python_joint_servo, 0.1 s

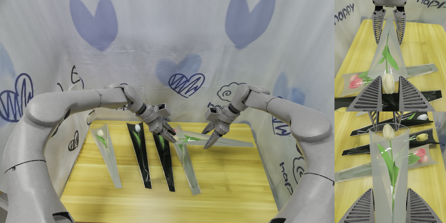R joints 36 -40 -131 -67 53 -4 64, 587 -175 110, -3 41 -91, 100 5 -1, 80. L joints -42 30 133 -81 -78 13 -44, 571 -12 151, 3 -59 -81, -100 -8 2, 41. Camera -51 -7 937, 71 3 -70, 4 -100 -1
right.servo_j([0.630, -0.696, -2.294, -1.161, 0.933, -0.068, 1.122])
right.gripper.move(0.080)
left.servo_j([-0.735, 0.526, 2.321, -1.418, -1.370, 0.234, -0.772])
left.gripper.move(0.041)

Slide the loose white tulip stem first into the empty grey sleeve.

right.gripper.move(0.074)
left.servo_j([-0.667, 0.650, 2.329, -1.407, -1.336, 0.056, -0.814])
left.gripper.move(0.042)
